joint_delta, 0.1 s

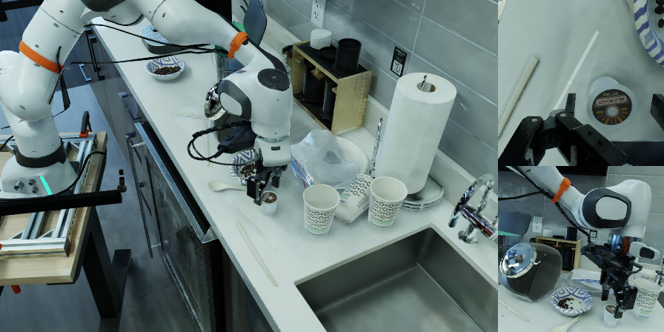R joints -148 -46 119 -102 46 118 -6, 611 -200 55, -1 2 -100, 64 77 1, 76. Camera 506 -1091 921, 5 76 -65, 100 -6 0

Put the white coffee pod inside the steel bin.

R502479499501520516491499
